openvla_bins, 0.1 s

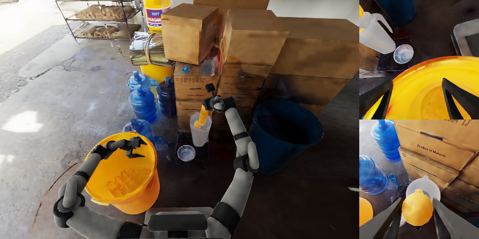R 167 -106 993, -30 -12 95, 91 -32 25, 45. L -208 180 939, 77 35 54, -9 89 -44, 71. Camera 1414, -1 -67 -74

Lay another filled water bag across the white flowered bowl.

134 122 133 132 132 136 0 109 138 125 131 123 147 204
